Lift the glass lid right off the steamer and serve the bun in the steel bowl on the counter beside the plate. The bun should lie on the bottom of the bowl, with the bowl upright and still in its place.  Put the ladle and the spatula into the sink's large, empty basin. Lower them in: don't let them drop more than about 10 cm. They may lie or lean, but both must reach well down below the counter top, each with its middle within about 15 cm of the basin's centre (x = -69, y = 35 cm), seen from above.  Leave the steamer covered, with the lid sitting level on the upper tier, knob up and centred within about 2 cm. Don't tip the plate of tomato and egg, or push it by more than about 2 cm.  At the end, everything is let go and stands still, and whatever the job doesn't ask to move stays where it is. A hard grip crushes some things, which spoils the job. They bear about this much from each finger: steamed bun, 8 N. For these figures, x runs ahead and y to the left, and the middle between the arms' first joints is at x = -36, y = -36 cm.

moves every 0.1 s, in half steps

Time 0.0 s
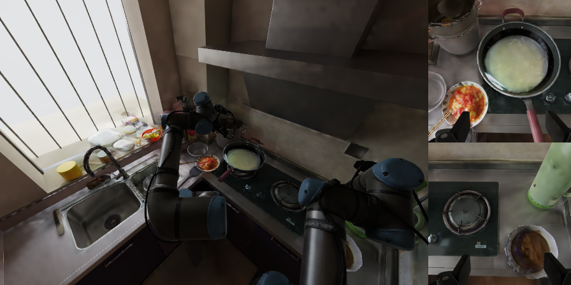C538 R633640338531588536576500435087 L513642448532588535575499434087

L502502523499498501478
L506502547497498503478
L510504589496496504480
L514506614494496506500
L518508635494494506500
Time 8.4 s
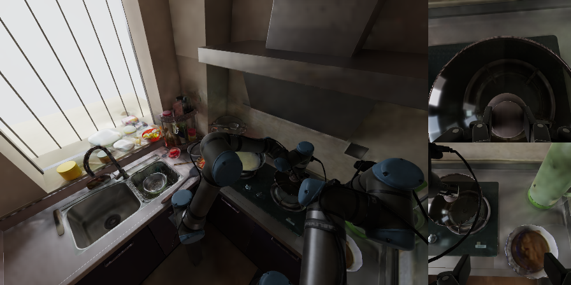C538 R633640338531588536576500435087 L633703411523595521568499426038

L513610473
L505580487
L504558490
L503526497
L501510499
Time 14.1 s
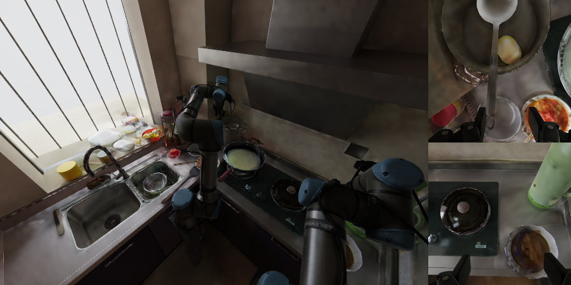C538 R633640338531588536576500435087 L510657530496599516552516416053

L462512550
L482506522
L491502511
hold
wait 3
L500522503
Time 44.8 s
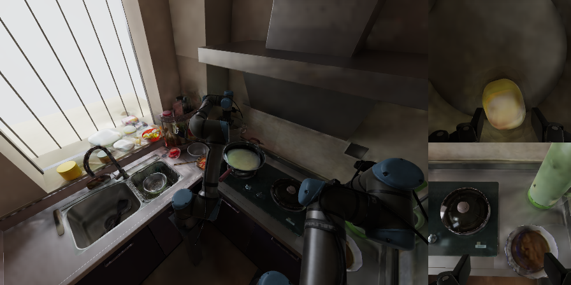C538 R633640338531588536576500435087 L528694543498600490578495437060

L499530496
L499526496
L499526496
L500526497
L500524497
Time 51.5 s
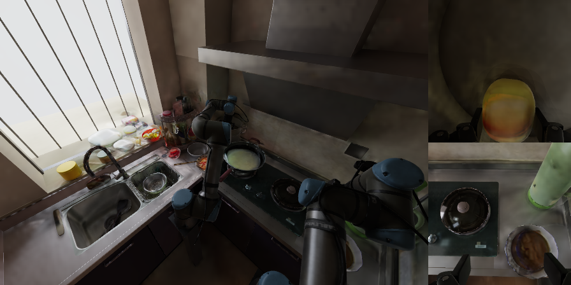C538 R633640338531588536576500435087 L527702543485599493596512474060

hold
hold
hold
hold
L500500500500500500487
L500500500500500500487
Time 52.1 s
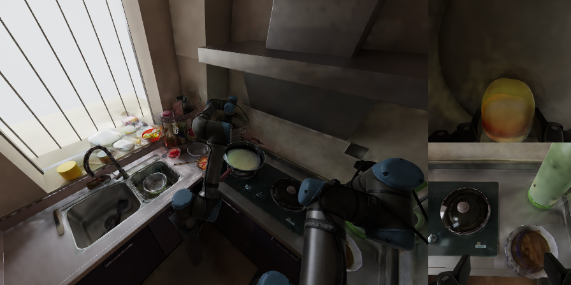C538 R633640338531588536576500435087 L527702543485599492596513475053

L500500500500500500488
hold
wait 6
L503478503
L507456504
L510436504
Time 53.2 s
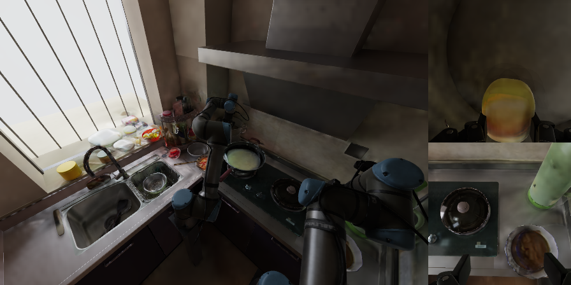C538 R633640338531588536576500435087 L528696543485599492596513475047

L510434502
L508422500
L504412499
L490410487
L477414478
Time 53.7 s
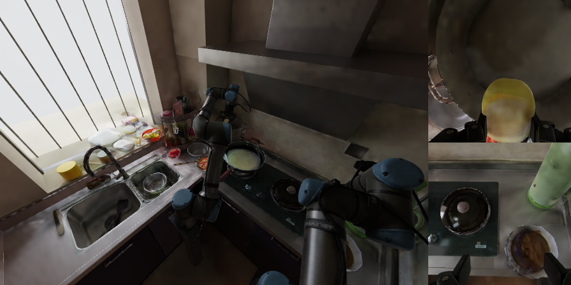C538 R633640338531588536576500435087 L528678542485599492596513475047

L442446450
L417470430503498500500
L396498408
L393504408
L388514408
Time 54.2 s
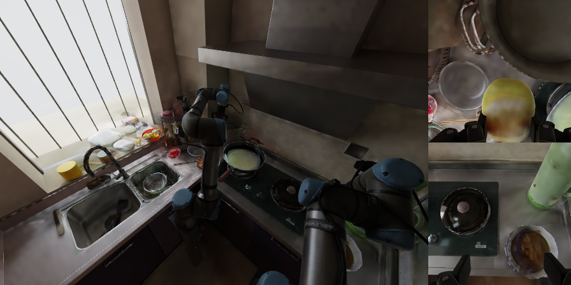C538 R633640338531588536576500435087 L507674525485599493596513476047

L388518411503498500500
L385534422
L384548431
L389574459
L396590480501498499500
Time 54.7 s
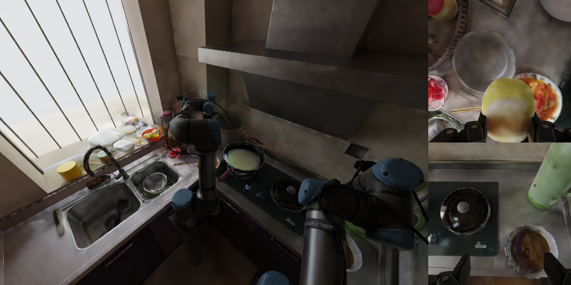C538 R633640338531588536576500435087 L481686510485599494596513477047

L413610513
L424614528
L444608537
L448596533
L464570523
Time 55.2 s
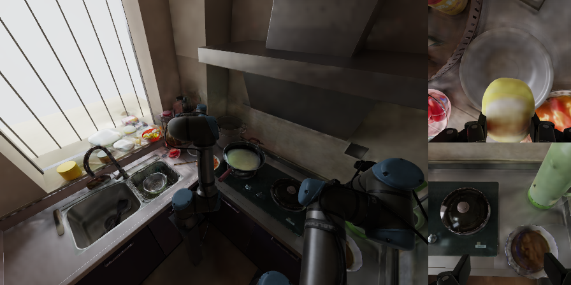C538 R633640338531588536576500435087 L466709516486599494597513478047

L471552516
L486524508
L493512504
hold
hold
L500528500
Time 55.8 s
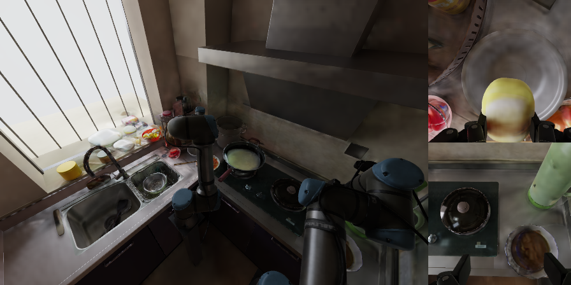C538 R633640338531588536576500435087 L464714517486599494597513478047

L500554500
L500586500
L500598500
L500590500
L500570500
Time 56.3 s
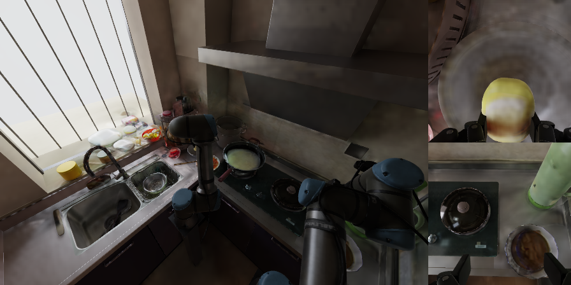C538 R633640338531588536576500435087 L464732517486599494597513478047

L500548500
L501540499
L500534500
L500532500
L500520500
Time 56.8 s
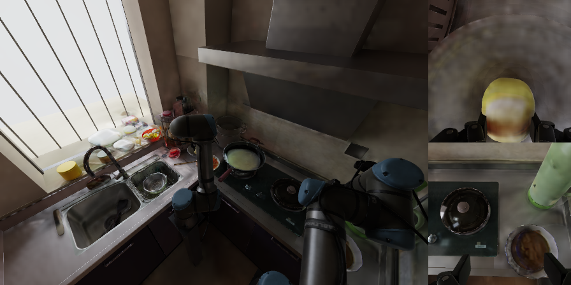C538 R633640338531588536576500435087 L464741517486599494597513478047

L501510499
hold
hold
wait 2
L500500500500500500519
L500500500500500500519
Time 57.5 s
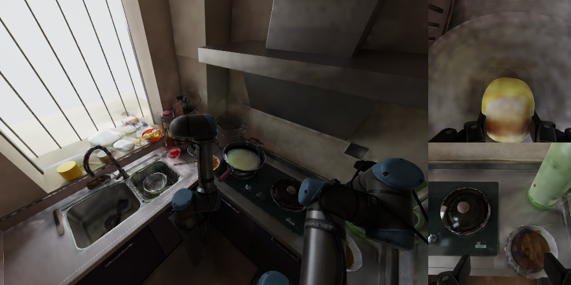C538 R633640338531588536576500435087 L464741517486599494597513478054

L500500500500500500517
L500500500500500500505
hold
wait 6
L500474497
L500448494
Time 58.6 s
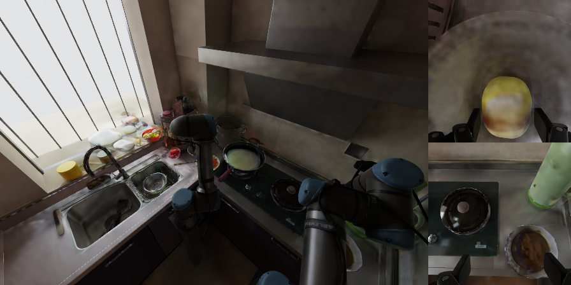C538 R633640338531588536576500435087 L464739517486599494597512478066

L502400490
L503372489
L527360477506508497500
L553368466507514493500
L590396450509524489500
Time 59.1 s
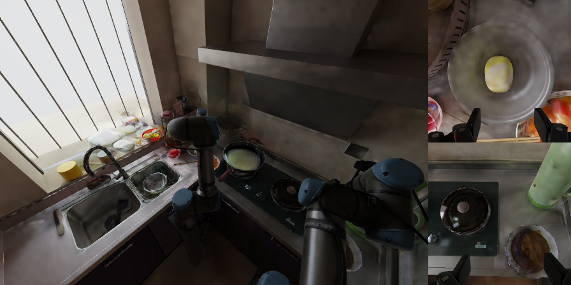C538 R633640338531588536576500435087 L470712511488599497596511473066

L610420442510528488500
L626440435513532485500
L628444437515532483500
L629450435512532483500
L629454433513532485500
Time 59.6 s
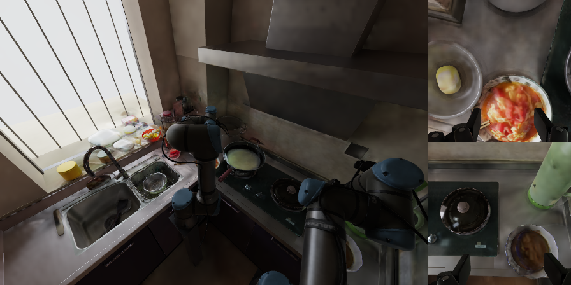C538 R633640338531588536576500435087 L499699497501600508587503450066

L629460430512528486500
L628464425510526488500
L628470423509522489500
L628474420509520489500
L628480417509516492500
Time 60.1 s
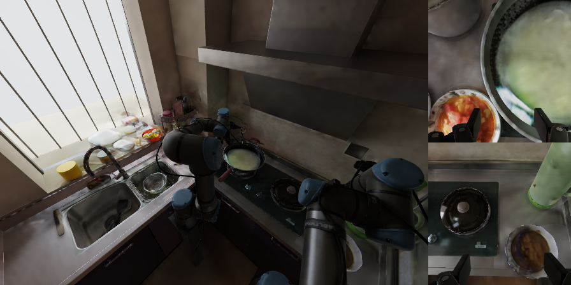C538 R633640338531588536576500435087 L528692479512598514576500435066

L624484415507514493500
L624490413506510494500
L621494413504508493500
L621498410503506494500
L620502408504506496500
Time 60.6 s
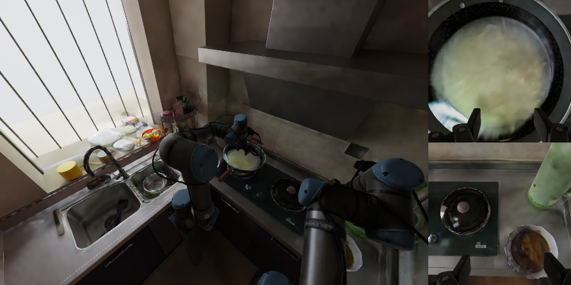C538 R633640338531588536576500435087 L557691459518597517571499429066

L620504408503504497500
L620502408504504496500
L621502410503504497500
L621504410504504496500
L621508410
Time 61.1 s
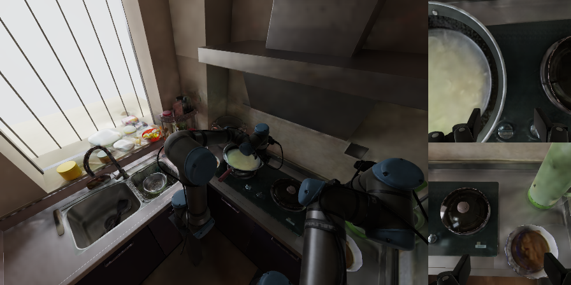C538 R633640338531588536576500435087 L585692438521596519568500427066

L618512410503502497500
L618516410
L620522411503504497500
L618528412
L615534412
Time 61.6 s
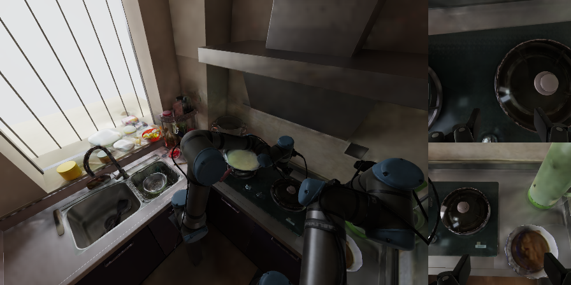C538 R633640338531588536576500435087 L612697417523595520567500426066

L602534422
L591532430
L565524452
L548518466
L522508485
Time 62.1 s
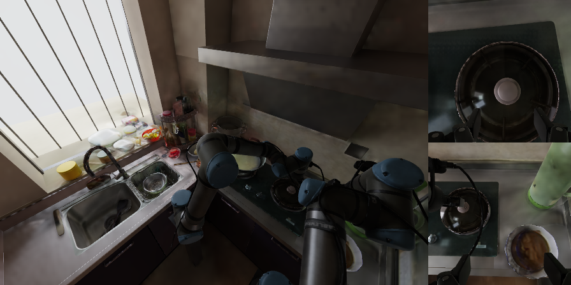C538 R633640338531588536576500435087 L628703404523595520567500426066

L510502493
hold
hold
L507522504
L512548510
L517574515
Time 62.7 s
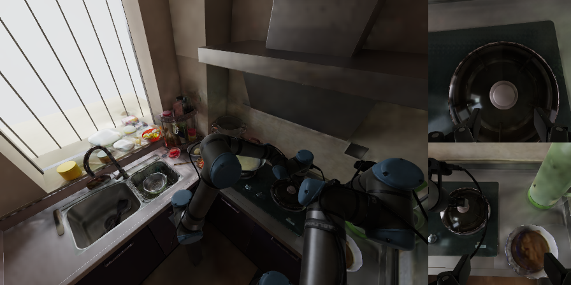C538 R633640338531588536576500435087 L631709405523595521567500426066

L517582517
L515572516
L512562513
L508550512
L508546512
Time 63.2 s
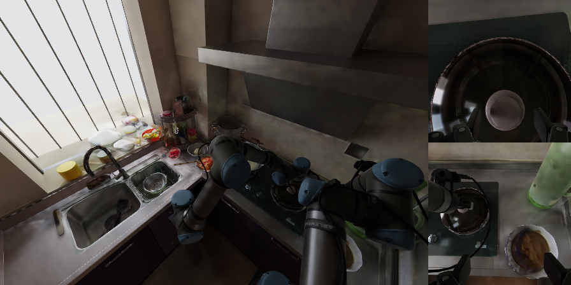C538 R633640338531588536576500435087 L634723408523595521567500426066

L504528507
L503512503
hold
hold
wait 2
L499502501500500500460
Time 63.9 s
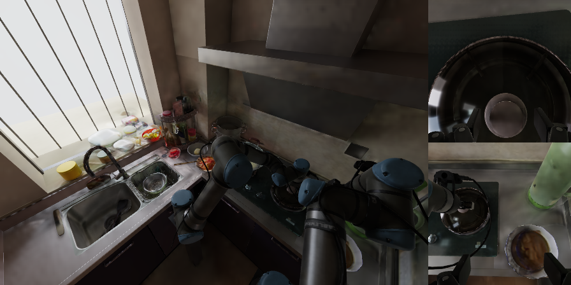C538 R633640338531588536576500435087 L634725408523595521567500426065

L499502501500500500460
L500500500500500500460
L500500500500500500460
L500500500500500500462
L500500500500500500461
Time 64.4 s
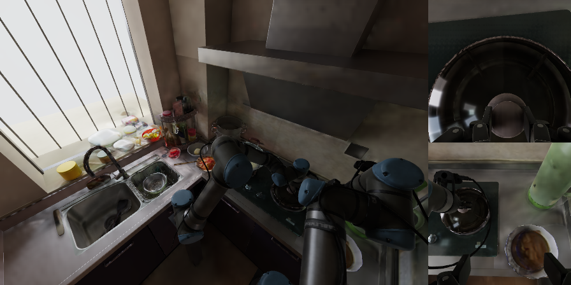C538 R633640338531588536576500435087 L634726408523595521567500426038

L500500500500500500461
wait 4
L499476501
L497450503
L496414507
L494396511
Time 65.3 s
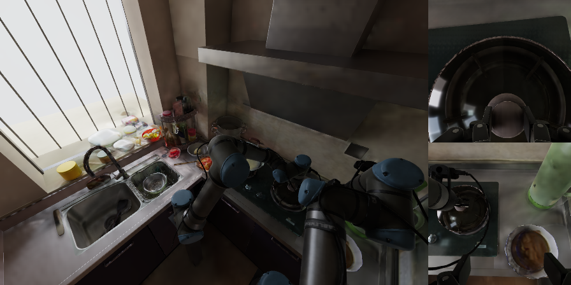C538 R633640338531588536576500435087 L633717409522595520567500426038

L490376518
L485366522
L468366542
L452376557500498500490
L430402583
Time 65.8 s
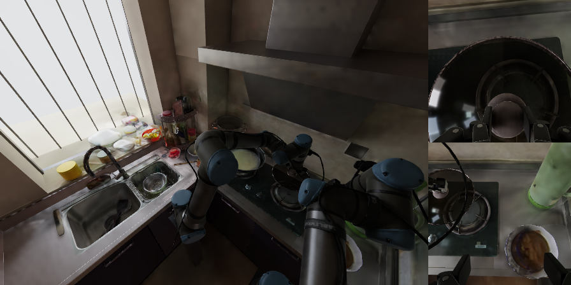C538 R633640338531588536576500435087 L626689418522595520567500426038

L418424594
L404452605501498499490
L403464604
L401472605500496500490
L403472606
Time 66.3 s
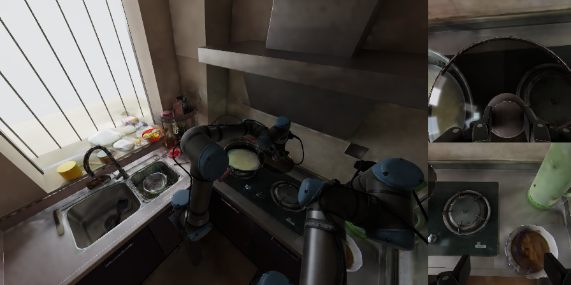C538 R633640338531588536576500435087 L605680441521595521569500427038

L400474606500496500490
L401474605
L401474605
L401474605501498499490
L400474606
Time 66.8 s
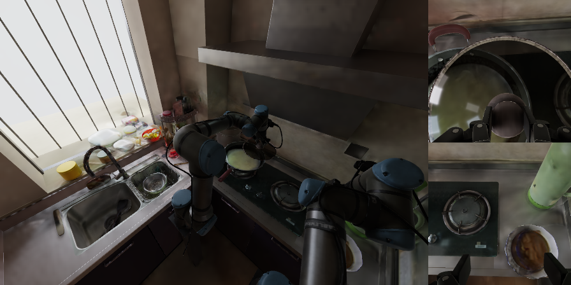C538 R633640338531588536576500435087 L582675466521595521570500429038

L400474606500496500490
L401474605
L401472605500496500490
L401474605
L403474606501496499490
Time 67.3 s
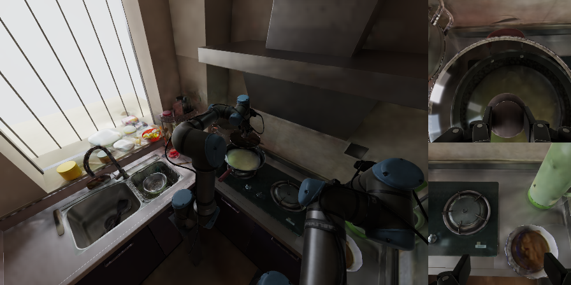C538 R633640338531588536576500435087 L559669490521595521572500431038

L407478611
L409478614500496500490
L422482624500494500490
L432484628500492500490
L454490637501490501490
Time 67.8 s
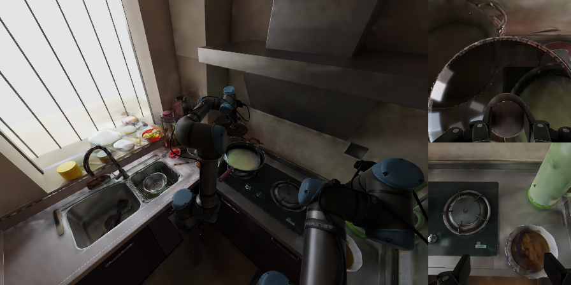C538 R633640338531588536576500435087 L541665518520595523575500434038

L467492639501488501490
L485496644501486501490
L491498644500486503490
L500506627500488503490
L499514609500490503490
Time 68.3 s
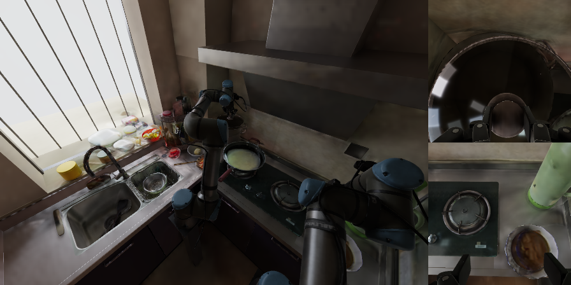C538 R633640338531588536576500435087 L538665550516596525581502442038

L500526569
L499530545
L500520517
L498506510
L499496501
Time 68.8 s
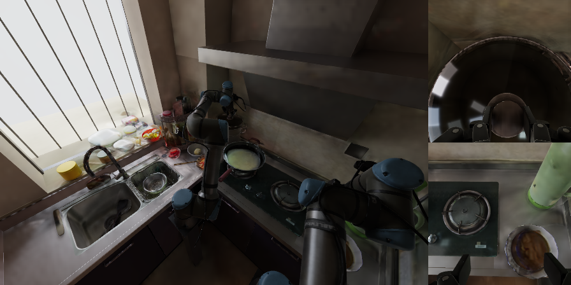C538 R633640338531588536576500435087 L538670558515596525582502443038

L499496501
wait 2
L500510500
L500522500
L499528499
L499522499
L499518499
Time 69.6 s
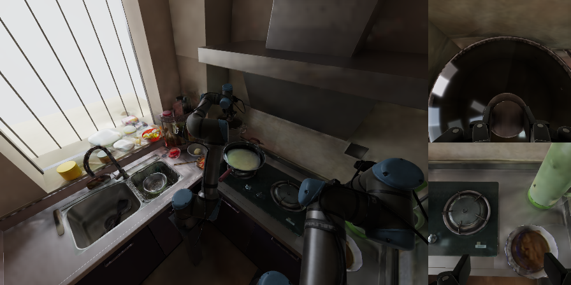C538 R633640338531588536576500435087 L538675558515596525582502443038

L500516500
L500508500
hold
hold
hold
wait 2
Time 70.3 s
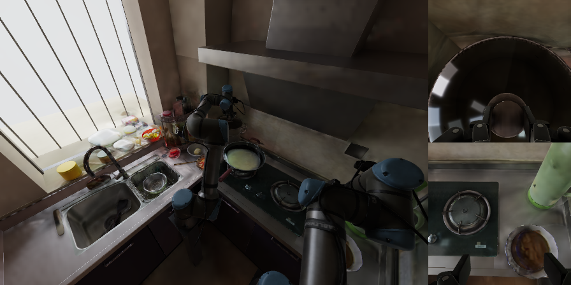C538 R633640338531588536576500435087 L538677558515596525582502443038

L501500499501500499531
L501500499501500499531
L500498500501500499531
L500500500500500500523
L500502500500500500511
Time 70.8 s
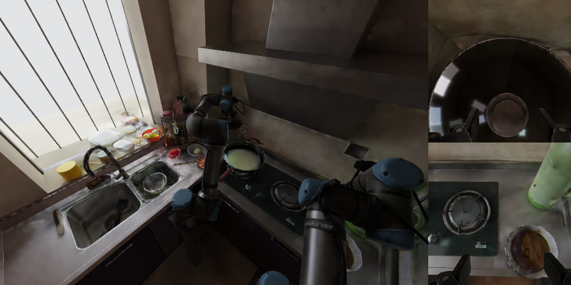C538 R633640338531588536576500435087 L538676558515595526582502443069

hold
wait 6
L496476493
L493454487
L480416467
L469398453
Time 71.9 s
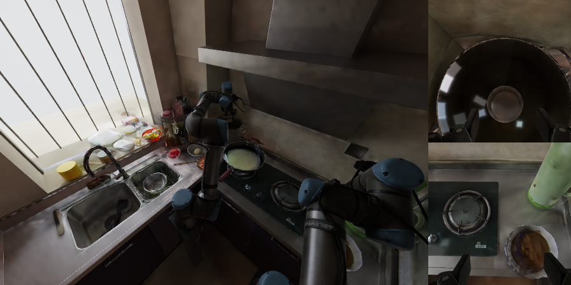C538 R633640338531588536576500435087 L536667554515595526582502443069

L448404422
L437428402
L435450399
L444460412
L458474438
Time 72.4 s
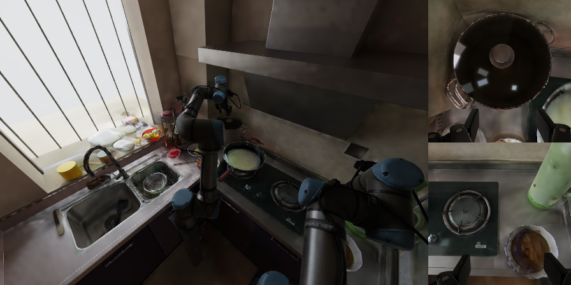C538 R633640338531588536576500435087 L523653534515595526582502443069

L469480453
L485490478
L493496490
hold
hold
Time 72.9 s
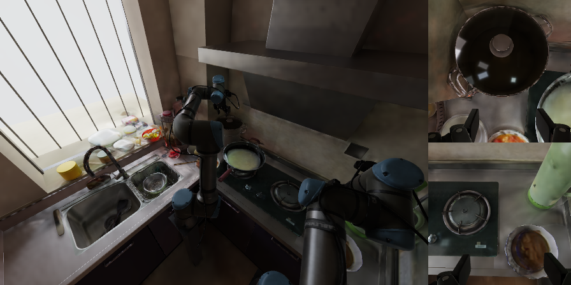C538 R633640338531588536576500435087 L520651530515595526582502443069

hold
hold
hold
hold
hold
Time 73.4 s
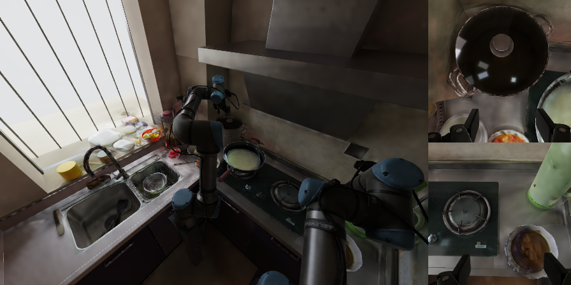C538 R633640338531588536576500435087 L520651530515595526582502443069

hold
hold
hold
hold
hold
